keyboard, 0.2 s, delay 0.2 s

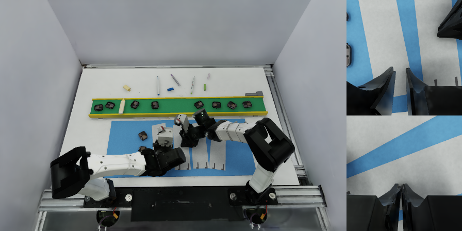R 38 939 406, -74 67 6, 31 26 92, 0. L -43 888 342, 7 66 75, 100 0 -9, 17. Camera 962, -1 86 52, 100 1 0

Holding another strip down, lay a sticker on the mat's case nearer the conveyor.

L> d20 f1 s8 k1 q1 x1
